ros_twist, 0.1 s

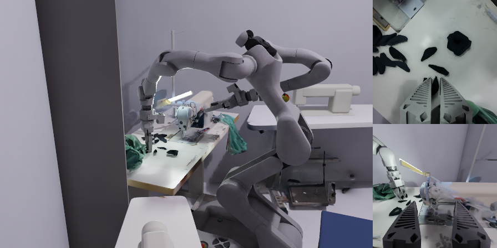R 282 -259 210, 93 1 -37, 2 -100 1, 119. L 539 45 23, 0 0 -100, -69 73 0, 27. Camera -327 1667 840, 34 -87 -34, -93 -37 0

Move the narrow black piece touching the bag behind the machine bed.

right_twist: {linear: {x: 0.000, y: 0.000, z: 0.000}, angular: {x: 0.00, y: 0.00, z: 0.00}}
right_gripper: {position: 0.119}
left_twist: {linear: {x: 0.002, y: -0.005, z: -0.011}, angular: {x: 0.00, y: 0.00, z: 0.00}}
left_gripper: {position: 0.028}
